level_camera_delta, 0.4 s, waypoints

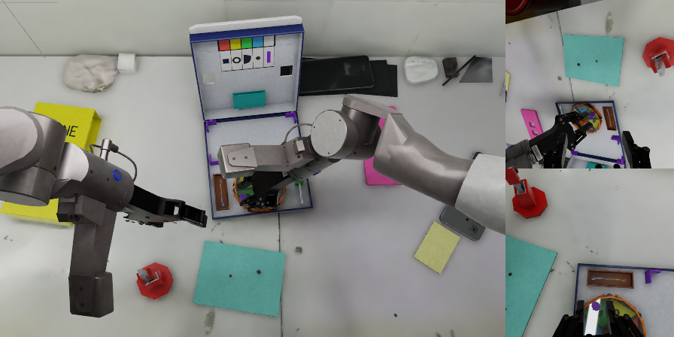R -9 806 243, -57 82 -11, -17 1 98, 26. L -106 659 157, 42 91 -3, -90 42 9, 69. Camera 863, 1 94 34, 100 -1 0

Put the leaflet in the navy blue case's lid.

R649487465517463475544 L544477545525535464501
